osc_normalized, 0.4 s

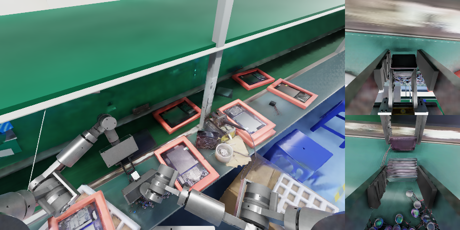R 402 181 20, 51 42 -75, 63 -78 0, 38. L 451 219 27, -39 -31 -87, 62 -78 0, 35. Base. Camera 61 0 842, 69 -1 -72, 0 -100 1

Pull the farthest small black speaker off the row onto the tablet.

[0.001, 0.001, 0.003, 0.000, 0.000, 0.000, -0.04, 0.000, 0.002, 0.000, 0.000, 0.000, 0.000, 1.00, 0.000, 0.000, 0.000]
